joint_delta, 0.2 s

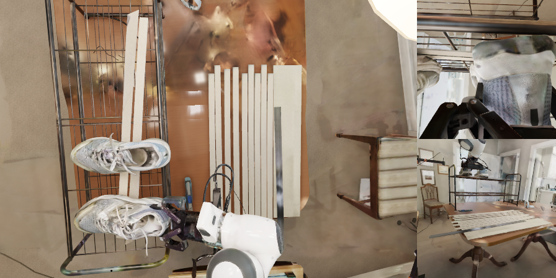R joints 25 0 -11 -125 71 116 -119, 501 326 378, -3 87 -49, -100 -4 -1, 72. Camera 792 244 1122, -9 -9 -99, 0 -100 9

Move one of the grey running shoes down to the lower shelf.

R498487498519478484537461
